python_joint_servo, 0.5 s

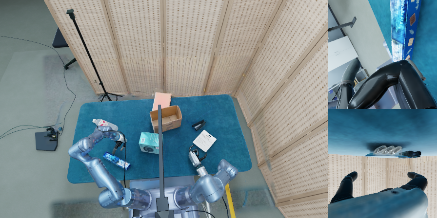R joints 27 -103 -26 -83 -72 104 -110, 331 -276 79, 73 -61 -31, 65 76 0, 99, tips 10 72 136, 5 156 140, -8 83 87, -26 81 81, -40 82 67. L joints -74 -52 -4 -81 38 -32 34, 334 305 133, -78 15 -60, 51 -39 -76, 76, tips 19 85 124, 33 148 135, 33 87 88, 41 86 64, 54 83 52. Camera -134 -13 1383, 54 -1 -84, -4 -100 -1
right.servo_j([0.475, -1.801, -0.457, -1.440, -1.263, 1.822, -1.917])
right.gripper.move(0.099)
right.move_thumb(0.010, 0.072, 0.136)
right.move_index(0.005, 0.156, 0.140)
right.move_middle(-0.008, 0.083, 0.087)
right.move_ring(-0.026, 0.081, 0.081)
right.move_little(-0.040, 0.082, 0.067)
left.servo_j([-1.287, -0.901, -0.067, -1.416, 0.666, -0.563, 0.600])
left.gripper.move(0.076)
left.move_thumb(0.019, 0.085, 0.124)
left.move_index(0.033, 0.148, 0.135)
left.move_middle(0.033, 0.087, 0.088)
left.move_ring(0.041, 0.086, 0.064)
left.move_little(0.054, 0.083, 0.052)

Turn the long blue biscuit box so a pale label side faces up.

right.gripper.move(0.103)
left.servo_j([-1.264, -0.780, -0.136, -1.395, 0.621, -0.709, 0.665])
left.gripper.move(0.098)
left.move_thumb(0.020, 0.077, 0.129)
left.move_index(0.032, 0.157, 0.134)
